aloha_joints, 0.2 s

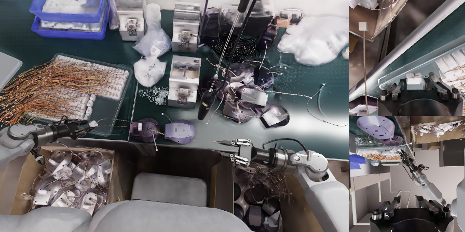R joints -130 14 77 117 -108 -16 65, 282 -153 210, 12 99 -5, -99 12 3, 29. L joints 63 24 15 -111 105 10 -24, 369 367 16, 48 -47 -74, 70 71 0, 30. Camera 131 -29 890, 34 3 -94, 10 -99 0
[1.093, 0.424, 0.267, -1.945, 1.836, 0.174, -0.427, 0.34, -2.277, 0.253, 1.352, 2.043, -1.878, -0.287, 1.141, 0.33]

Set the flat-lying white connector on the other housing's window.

[1.070, 0.469, 0.272, -1.967, 1.803, 0.174, -0.446, 0.30, -2.277, 0.253, 1.352, 2.043, -1.878, -0.287, 1.141, 0.34]
